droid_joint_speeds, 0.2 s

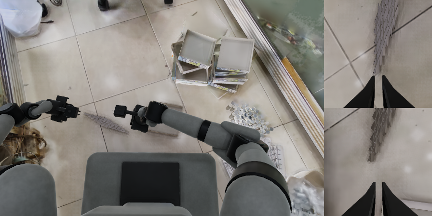R joints -27 21 -69 -96 10 52 -32, 314 84 82, -11 42 -90, 98 -11 -17, 8. L joints -17 61 -37 -70 -12 -38 -47, 362 335 83, 7 -50 -86, -96 20 -19, 10. Camera 123 -39 944, 30 1 -95, 2 -100 0

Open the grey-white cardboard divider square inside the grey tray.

[0.13, -0.09, 0.10, -0.02, 0.10, 0.20, 0.19, 0.90, 0.00, 0.00, 0.00, 0.00, 0.00, 0.00, 0.00, 0.89]
